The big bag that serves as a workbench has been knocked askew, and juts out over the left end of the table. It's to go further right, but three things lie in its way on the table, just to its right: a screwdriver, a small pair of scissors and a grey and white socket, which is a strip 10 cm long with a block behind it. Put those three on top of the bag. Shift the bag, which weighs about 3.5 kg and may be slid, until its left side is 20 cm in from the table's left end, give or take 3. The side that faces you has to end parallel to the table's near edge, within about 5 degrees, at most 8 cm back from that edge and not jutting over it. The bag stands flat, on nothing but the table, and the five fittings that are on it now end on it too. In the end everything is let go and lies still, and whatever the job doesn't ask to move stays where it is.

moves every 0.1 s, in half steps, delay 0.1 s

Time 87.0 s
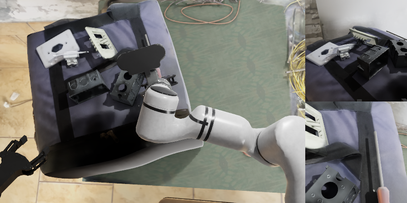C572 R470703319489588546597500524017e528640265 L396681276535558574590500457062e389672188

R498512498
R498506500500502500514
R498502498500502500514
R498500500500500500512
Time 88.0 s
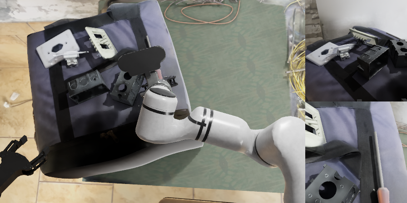C572 R470704319489588546597500523030e528640265 L396681276535558574590500457062e389672188

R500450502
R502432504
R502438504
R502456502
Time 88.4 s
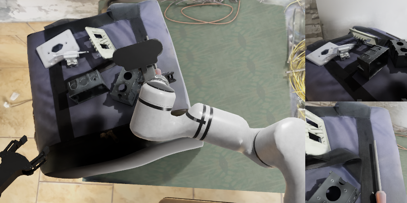C572 R469693319489588546597500524030e526635264 L396681276535558574590500457062e389672188

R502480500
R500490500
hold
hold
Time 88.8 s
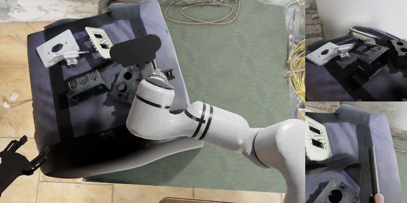C572 R469691319489588546597500523030e526633264 L396681276535558574590500457062e389672188

hold
hold
R514498495500498500530
R525498489500496500530
R548498483500492500520
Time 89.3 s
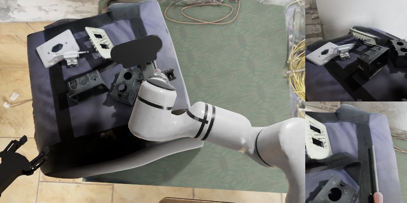C572 R471690317488588546597500525056e530633265 L396681276535558574590500457062e389672188

R564496475500488498505
R554496482498492498500
R552496482498492500500
R560496476500488500500
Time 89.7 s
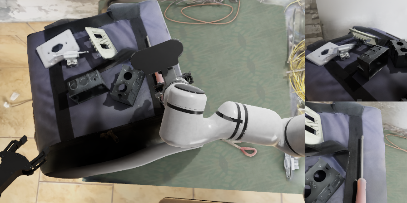C572 R480689313486589544595499532060e540635269 L396681276535558574590500457062e389672188

R574496474500488498500
R551498485500492498500
R551502485500492500500
R558504474498488500500
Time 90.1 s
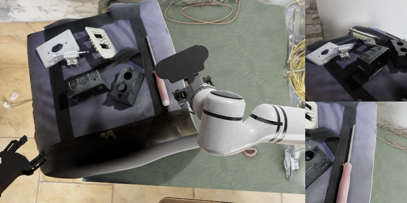C572 R492689308482589543591499541060e554638270 L396681276535558574590500457062e389672188

R573508472498488498500
R545506485500492498500
R543518485500492498500
R550528479500488500500
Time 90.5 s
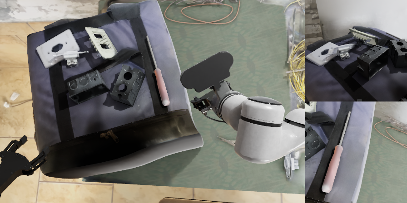C572 R502690303480589541588498548060e566642268 L396681276535558574590500457062e389672188

R562536475498488500500
R556542478498488500500
R552548478498488498500
R552554476498488498500
